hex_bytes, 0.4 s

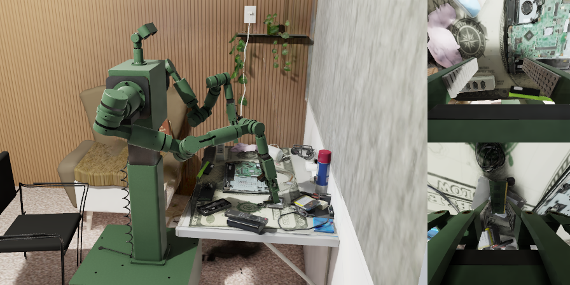R 270 847 1599, 25 97 6, -23 0 97, 28. L 124 740 2068, 17 98 -1, -11 0 -99, 81. Camera 874, 0 34 94, 100 0 0

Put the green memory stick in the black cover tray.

9078EA60779E7FD675BC2800800800800800800063
